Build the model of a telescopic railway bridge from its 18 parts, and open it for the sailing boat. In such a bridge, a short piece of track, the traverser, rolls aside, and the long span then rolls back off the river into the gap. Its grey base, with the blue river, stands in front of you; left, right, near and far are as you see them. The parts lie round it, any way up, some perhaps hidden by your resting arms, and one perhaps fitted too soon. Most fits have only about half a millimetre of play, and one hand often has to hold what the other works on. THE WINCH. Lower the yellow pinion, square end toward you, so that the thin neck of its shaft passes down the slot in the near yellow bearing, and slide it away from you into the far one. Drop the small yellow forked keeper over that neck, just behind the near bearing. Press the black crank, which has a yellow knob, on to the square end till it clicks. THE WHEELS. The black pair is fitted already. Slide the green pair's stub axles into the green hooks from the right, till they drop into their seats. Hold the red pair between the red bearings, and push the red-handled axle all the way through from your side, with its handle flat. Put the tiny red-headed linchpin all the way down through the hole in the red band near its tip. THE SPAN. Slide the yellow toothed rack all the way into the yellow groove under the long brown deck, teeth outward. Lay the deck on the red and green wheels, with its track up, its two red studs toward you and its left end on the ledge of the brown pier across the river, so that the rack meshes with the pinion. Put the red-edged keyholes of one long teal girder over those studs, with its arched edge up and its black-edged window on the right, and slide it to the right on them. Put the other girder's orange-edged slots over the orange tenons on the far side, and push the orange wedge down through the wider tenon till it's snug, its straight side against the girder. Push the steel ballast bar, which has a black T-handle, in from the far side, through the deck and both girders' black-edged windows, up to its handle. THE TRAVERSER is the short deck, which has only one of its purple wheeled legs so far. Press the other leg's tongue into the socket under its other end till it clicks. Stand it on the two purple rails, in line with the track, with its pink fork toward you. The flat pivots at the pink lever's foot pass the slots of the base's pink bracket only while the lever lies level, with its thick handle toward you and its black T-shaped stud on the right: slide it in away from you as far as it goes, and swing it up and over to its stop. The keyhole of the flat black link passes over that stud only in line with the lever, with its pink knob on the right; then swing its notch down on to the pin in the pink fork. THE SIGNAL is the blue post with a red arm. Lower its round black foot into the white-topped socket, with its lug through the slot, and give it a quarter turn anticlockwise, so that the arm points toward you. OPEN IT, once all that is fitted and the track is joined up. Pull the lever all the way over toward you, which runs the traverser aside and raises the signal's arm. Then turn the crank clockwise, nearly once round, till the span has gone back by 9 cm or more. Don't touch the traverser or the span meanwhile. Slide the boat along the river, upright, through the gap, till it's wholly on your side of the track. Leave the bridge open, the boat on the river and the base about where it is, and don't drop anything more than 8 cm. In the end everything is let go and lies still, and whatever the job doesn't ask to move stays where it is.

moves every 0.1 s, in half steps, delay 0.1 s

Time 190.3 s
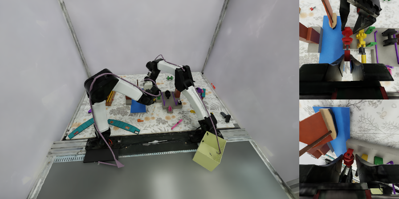C543 R496667449461592498592540505044 L498664426495552585600499507020

L500500513
L501500511
L500500500
hold
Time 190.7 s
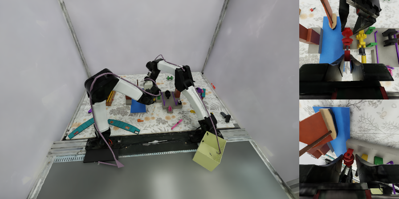C543 R496667449461592498592540505044 L498664426495552585600500506020

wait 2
L500500503
L500500506
L499500510
L501500514
L500498518
L500500500
L500500500
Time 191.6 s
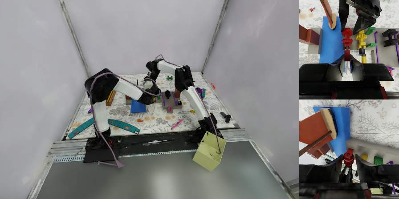C543 R496667449461592498592540505044 L497664427495553585600499506020

L500500494
L500500494
L500500497
L500500500
L500500503
L500500506
L500500506
L502500504
hold
